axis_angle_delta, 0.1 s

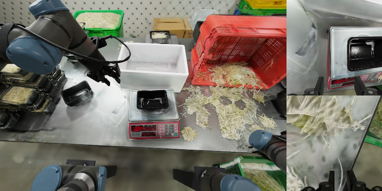R 178 -616 23, 0 0 -100, -94 -35 0, 22. L 395 151 327, 3 -30 -95, 6 -95 31, 50. Camera 78 -9 742, 52 4 -86, 5 -100 -2

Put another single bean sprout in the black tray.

right position: 0.0 0.2 -0.2; rotation: 0.13 0.00 -0.99 0.8; gripper: 2.3
left position: 0.0 0.0 0.0; rotation: -0.87 0.43 0.25 0.1; gripper: 5.0
